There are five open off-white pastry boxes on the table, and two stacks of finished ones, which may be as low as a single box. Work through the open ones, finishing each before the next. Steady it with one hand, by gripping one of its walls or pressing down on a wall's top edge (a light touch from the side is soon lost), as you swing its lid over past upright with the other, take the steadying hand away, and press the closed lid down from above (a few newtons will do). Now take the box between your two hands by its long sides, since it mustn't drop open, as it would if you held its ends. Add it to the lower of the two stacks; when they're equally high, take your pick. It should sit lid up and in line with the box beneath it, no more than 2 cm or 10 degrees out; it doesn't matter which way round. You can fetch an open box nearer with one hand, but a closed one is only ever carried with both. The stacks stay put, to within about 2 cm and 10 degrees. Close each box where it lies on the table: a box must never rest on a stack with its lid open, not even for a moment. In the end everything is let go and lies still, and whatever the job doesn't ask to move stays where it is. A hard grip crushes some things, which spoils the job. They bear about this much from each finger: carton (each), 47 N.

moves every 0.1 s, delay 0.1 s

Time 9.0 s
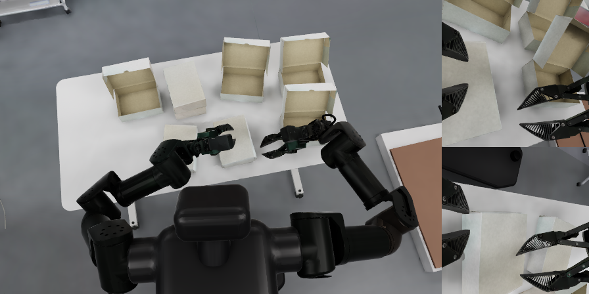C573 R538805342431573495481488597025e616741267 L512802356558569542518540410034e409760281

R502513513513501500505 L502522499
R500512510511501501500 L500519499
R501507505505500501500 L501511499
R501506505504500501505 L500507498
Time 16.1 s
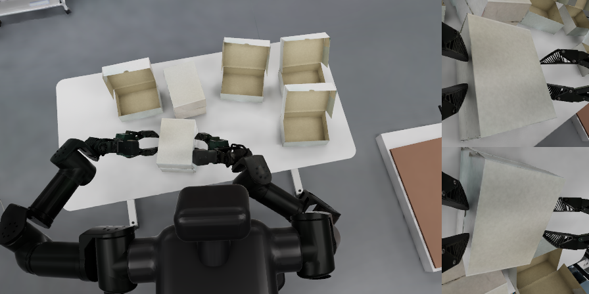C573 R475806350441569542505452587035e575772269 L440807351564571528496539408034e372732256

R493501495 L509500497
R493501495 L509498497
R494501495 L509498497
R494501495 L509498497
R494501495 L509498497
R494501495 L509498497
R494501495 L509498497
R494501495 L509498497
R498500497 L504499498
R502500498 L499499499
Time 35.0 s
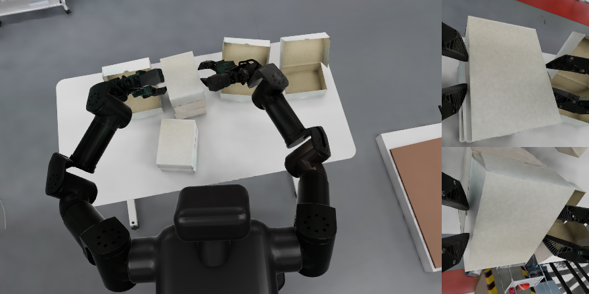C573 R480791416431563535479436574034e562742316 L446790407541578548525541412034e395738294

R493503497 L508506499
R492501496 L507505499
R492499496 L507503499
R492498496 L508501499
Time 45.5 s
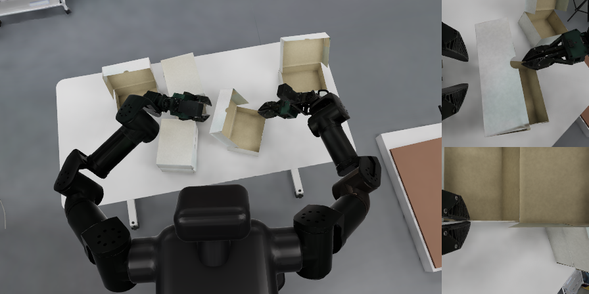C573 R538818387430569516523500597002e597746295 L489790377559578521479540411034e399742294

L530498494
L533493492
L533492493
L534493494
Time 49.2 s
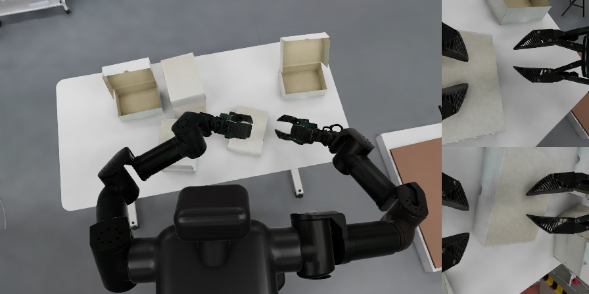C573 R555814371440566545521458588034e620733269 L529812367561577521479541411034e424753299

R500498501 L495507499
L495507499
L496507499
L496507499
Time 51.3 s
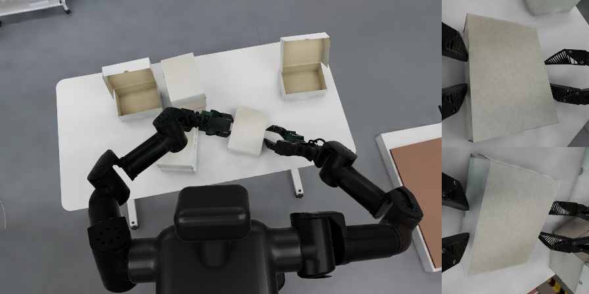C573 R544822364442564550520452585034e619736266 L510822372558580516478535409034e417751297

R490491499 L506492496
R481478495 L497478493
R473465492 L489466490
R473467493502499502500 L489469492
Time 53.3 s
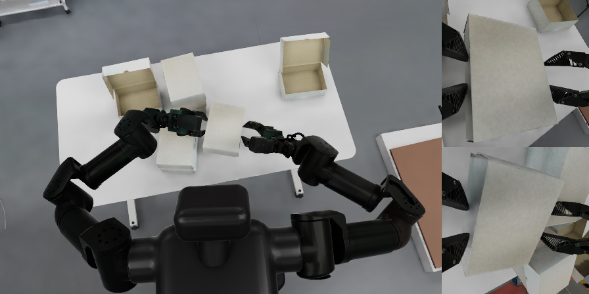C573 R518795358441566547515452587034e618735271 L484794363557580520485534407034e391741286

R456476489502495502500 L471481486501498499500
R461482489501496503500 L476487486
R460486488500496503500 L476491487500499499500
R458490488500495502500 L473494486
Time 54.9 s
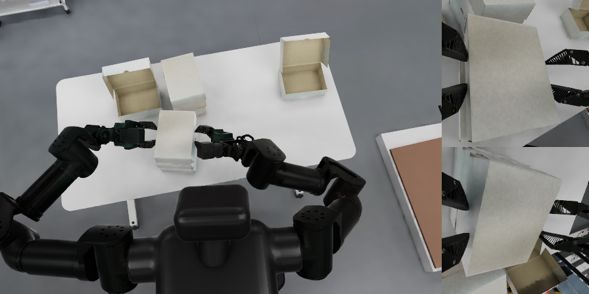C573 R476789351436565541506451587034e591754291 L442789352554580527495535406034e369720259

R491505494 L506506495
R491505494 L506506496
R490504494 L506506496
R491503495 L506504496
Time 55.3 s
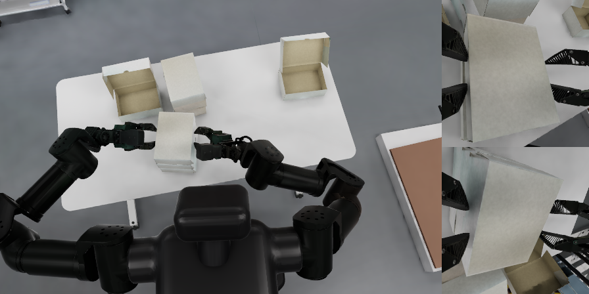C573 R476792350436565540506451587034e591755291 L441792352554580527495535406034e369720259

R492500495 L507502496
R493499495 L508500496
R493499494 L508500496
R493499494 L508500496
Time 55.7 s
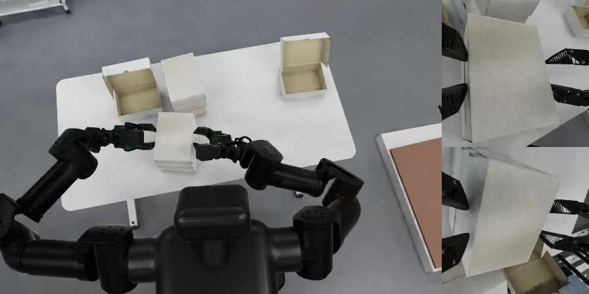C573 R475792351435565541506451587035e590755290 L440792352554580527495535406034e369720259

R493499494 L508500496
R493499494 L508500496
R493499494 L508500496
R493499494 L508500496
R497499496 L503500497
R501500498 L499500499
R507496499 L493496499
R512492501 L488492500
R520485504 L479489503500495500500
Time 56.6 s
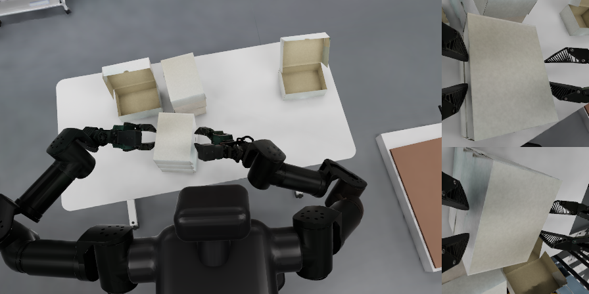C573 R477791350434564540505451587035e593754289 L439792351556579525494534406034e368719258

R526481505500499500500 L475487505500490499500
R522484506 L479491503499492499500
R523489508501499499500 L480500502498489499500
R527492508500497498500 L476506504498484497500
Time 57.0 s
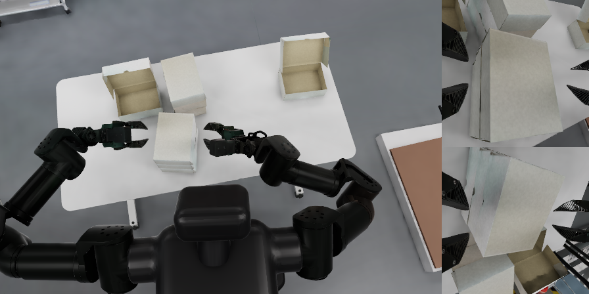C573 R486785352434564539504451587035e601749287 L432788353554578531506533406034e367714255

R534492513 L475510503498482497500
R535493515501499498500 L475512503497481497500
R535496514501498498500 L479510502497482497500
R535496513500499498500 L481508504497482497500
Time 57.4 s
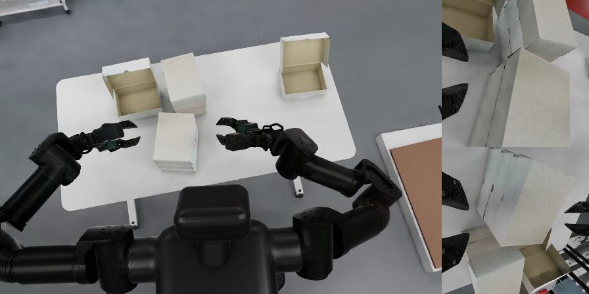C573 R498781355433565537499450587035e610741283 L422791356549576543532530410034e366710252

R536499513500499497500 L484507504497482497500
R536499513 L486506505497482497500
R537501512500499498500 L488505505498482497500
R537501511500498498500 L488504506498482497500
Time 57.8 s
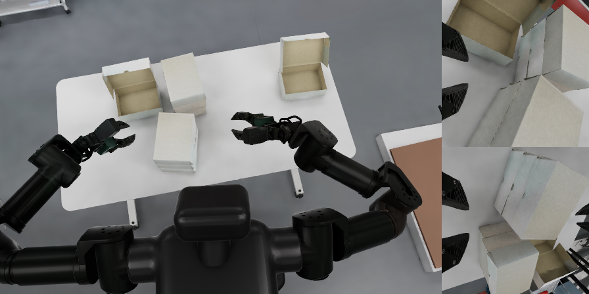C573 R512780359434567535495450586035e617732279 L416794359539576552557524422034e366709251

R537501511500498498500 L489504506498482497500
R537502512500499497500 L489503508498482496500
R537502512500499497500 L490503508498483496500
R536501511500499498500 L487503509499482497500
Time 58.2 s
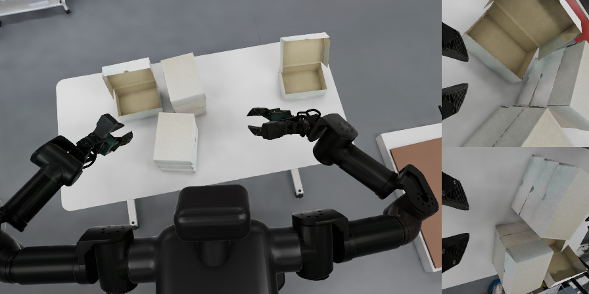C573 R526780362435568533490450586035e622723275 L411796362528576558578518440034e366711252

R537501512500499498500 L488502509499482497500
R536501511500499498500 L488503508498482496500
R536501511500499498500 L488503511498482496500
R536501511500498498500 L487505513498482496500
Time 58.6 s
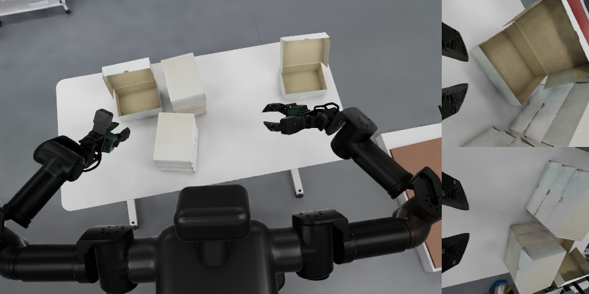C573 R540779366436570531486449585035e625718272 L405798365515577562592512463034e367715255

R537501512 L489506517499482496500
R537500513501499498500 L488507519499481497500
R534500511 L491507519499483496500e511530515
R529499510500499498500 L492505518499486496500e511527514
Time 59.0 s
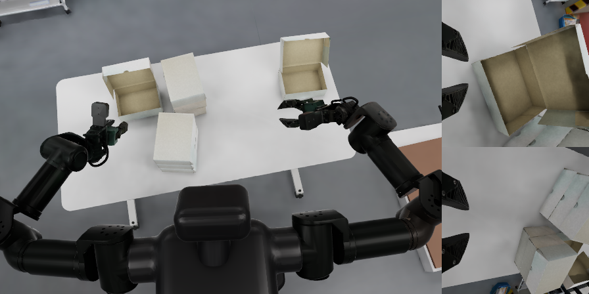C573 R554780369436571529482449584035e625716272 L400802372501578562599507489034e370723260

R523499508e498508501 L494505514499488497500
R516498508e498508501 L494505513499489498500
R512500505501500500500 L495504513499491497500
R511501504 L495503511499492497500
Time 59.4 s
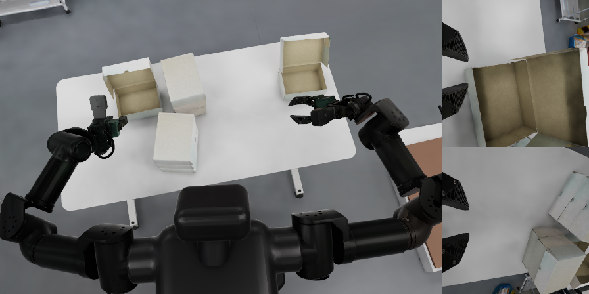C573 R562779371437572529480450584035e625717272 L398805377493580560600503507034e374731264

R509501503 L495501509500493498500
R507500503 L497500507500495499500
R503499502 L497501507500495499500
L498501507500495499500
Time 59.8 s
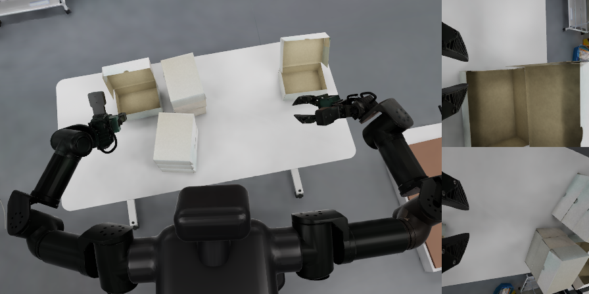C573 R565779372438573529480450584035e625718272 L396806380490581558599502515034e376734267

L498501507500495499500
L498500507500495499500
L499499505
L500498503
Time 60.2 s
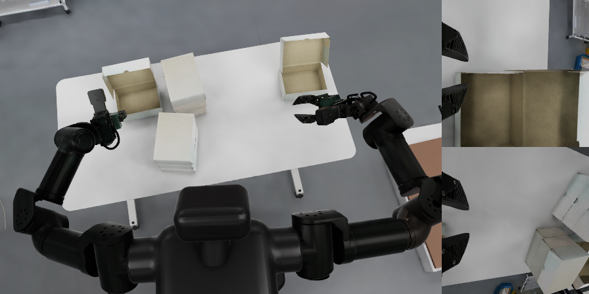C573 R566779372438573529480449584035e625718272 L395807382486581557598501522034e378736270

L500497501
L500498501
L500498501
hold
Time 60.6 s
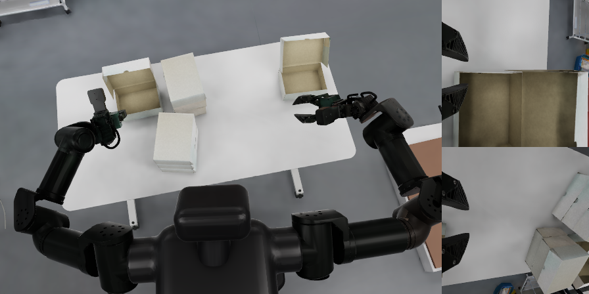C573 R566779372437573529480449584035e625718272 L395807383486581557597501523034e378737270

hold
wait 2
L498514506
L496527511
L498532510
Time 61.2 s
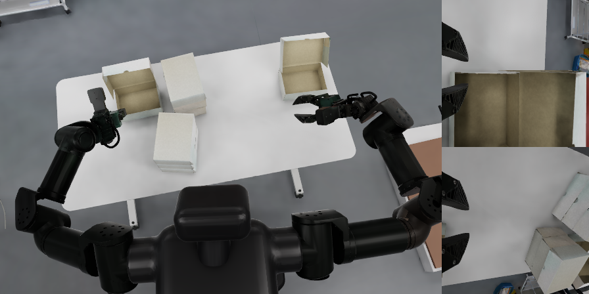C573 R566779372437572529480449584035e625718272 L394808384486580558597501523034e379737271

L499524507499500499482
L499518506500500499482
L498510504500500500470
L500506500499500500478
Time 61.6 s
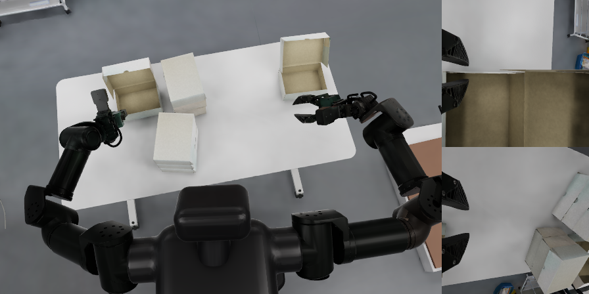C573 R566779372437572529480449584035e625718272 L394818388487581558597500523016e383741274

L500502500500500500488
L501502500
L501500499
L501499499
L500491499499501500498
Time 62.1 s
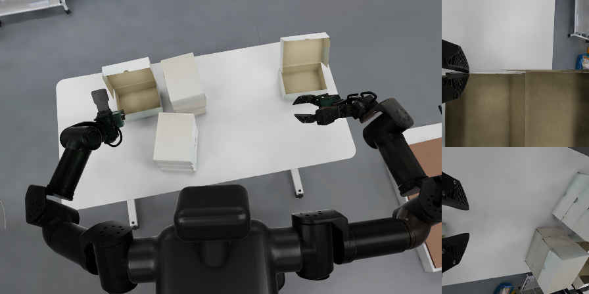C573 R566779372437572529480449584035e625718272 L394818388487581558597500523002e383741274

L497483500499502500498
L492464503501506501498
L490452504501508501498
L490466504501505501498
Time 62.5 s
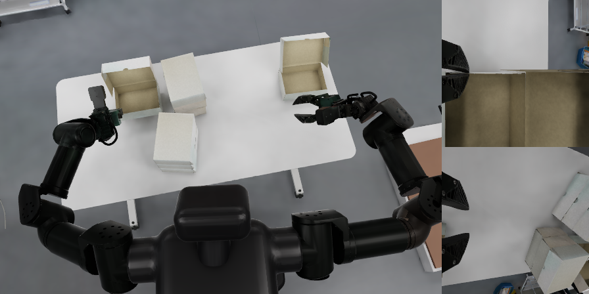C573 R566779372437572529480449584035e625718272 L393810388491582557599500516002e381737274

L495486504
hold
hold
hold
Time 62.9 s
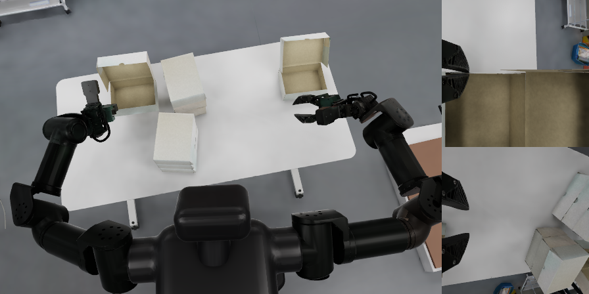C573 R566779372437572529480449584035e625718272 L391804389492581558599500513002e378733275

L496479500500504500498
L492458501500508500498
L488442507502510500498
L491441507502511500498
L498444506502512501498
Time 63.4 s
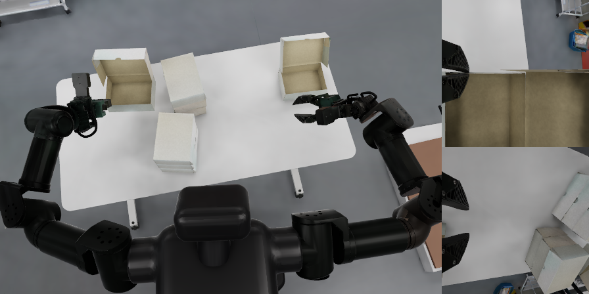C573 R566779372437572529480449584035e625718272 L390789389500582558600499500002e376726276

L505446506501513501498
L519454505501515500498
L529459506502515500498
L536475503501514500498
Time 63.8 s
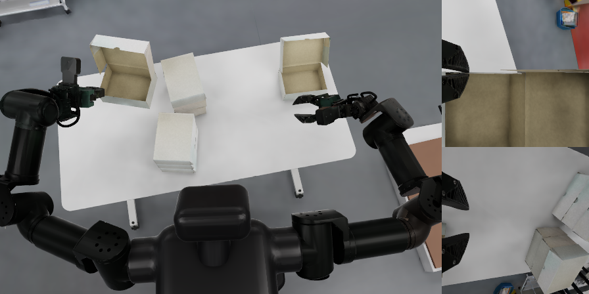C573 R566779372437572529480449584035e625718272 L394770390512581557598500480002e375717279

L538484503501513500498
L533492501500510501498
L533494501500509501498
L536497501500510500498e503493509
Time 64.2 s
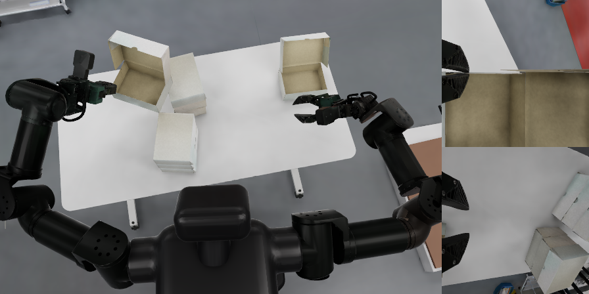C573 R566779372437572529480449584035e625718272 L406764390520581555594500466002e376715283

L536498501500510500498e503493508
L534499501500509500498
L537499501501509500498
L536500500500509500498
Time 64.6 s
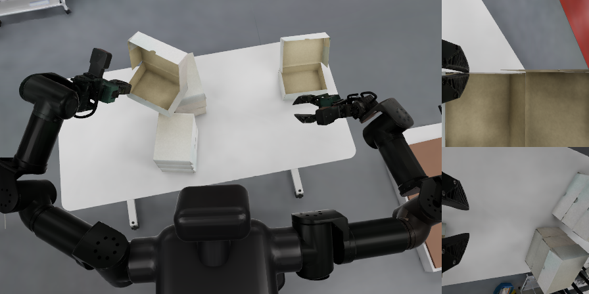C573 R566779372437572529480449584035e625718272 L420763389527581552589500454002e378713286

L537499501500509500498
L537499501500509500498
L537500500500509500498e507494511
L537500500500508500498e507493511
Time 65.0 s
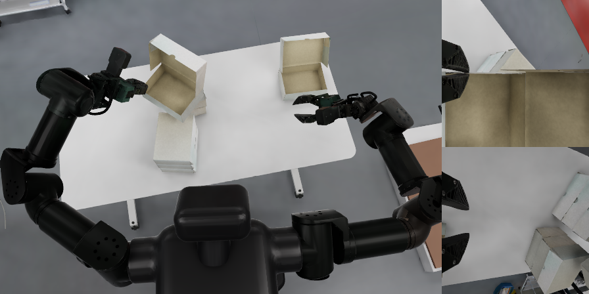C573 R566779372437572529480449584035e625718272 L436763389534581547581500442002e382714292

L537499500501508500498
L538499500501509500498
L538500500500509500498
L539499500500509500498
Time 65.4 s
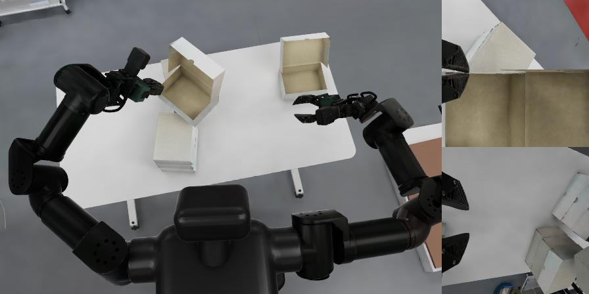C573 R566779372437572529480449584035e625718272 L451763388539581543574500433002e386712296

L538499500500509500498
L537500500500509500498
L538501500500509500498e514493515
L538501500500508500498e515493514
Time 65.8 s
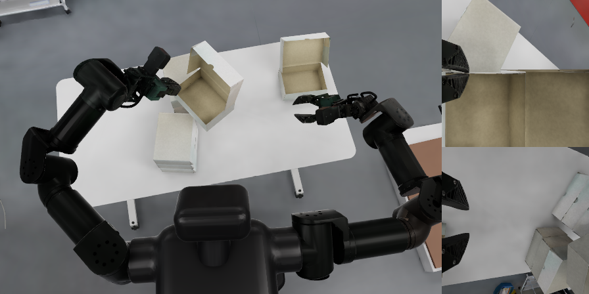C573 R566779372437572529480449584035e625718272 L466763387545581538565500424002e392712302

L537503500500508500498
L537505500500508500498
L536506499500508500498
L535509499500508500498
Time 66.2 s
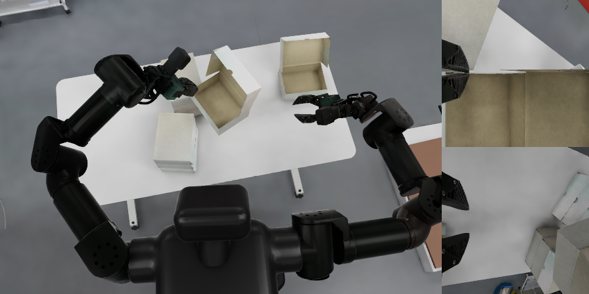C573 R566779372437572529480449584035e625718272 L479764387548581533557500418002e398710307

L535513500500508500498
L533515499500508500498
L531518499500507500498
L529522499500506500498
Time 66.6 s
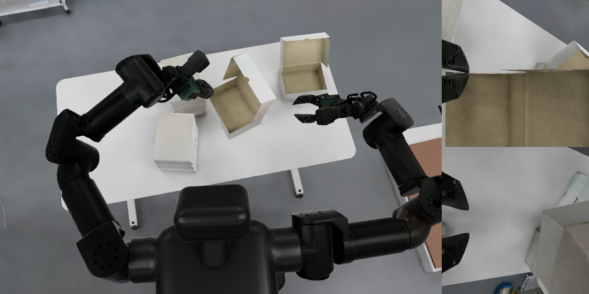C573 R566779372437572529480449584035e625718272 L494769386552581527546500411002e407712312

L528524498499506500498
L525527498499506500498
L524530499500505500498
L521532498499505500498
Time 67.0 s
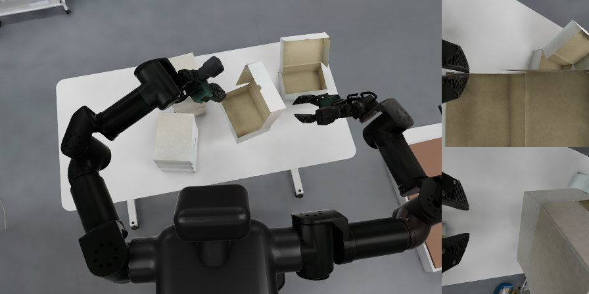C573 R566779372437572529480449584035e625718272 L504778386554581523539501408002e414715315

L520533497499505500498
L518534499500504500498
L517534498499504500498
L516534498499504500498
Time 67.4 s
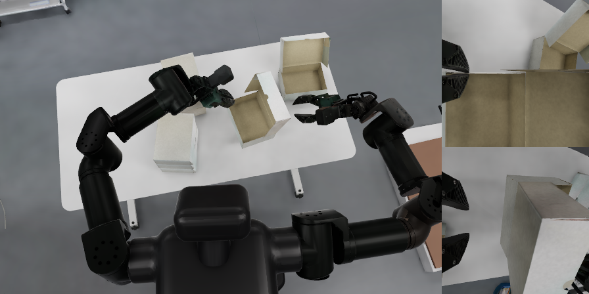C573 R566779372437572529480449584035e625718272 L512791386555581520533501405002e421720316

L516535499499504500498
L515535498499503500498
L513533498499503500498
L512529498
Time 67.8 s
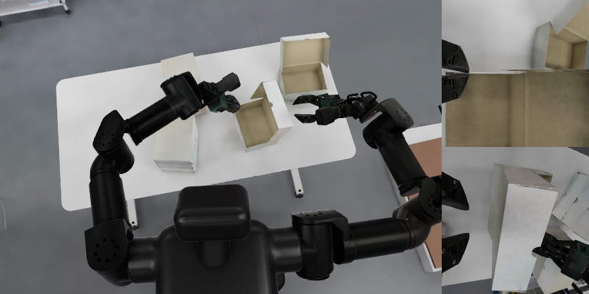C573 R566779372437572529480449584035e625718272 L518804386556581517527501404002e428725316

L510524498500502500498
L509519498
L506514498
L504512498499501500498
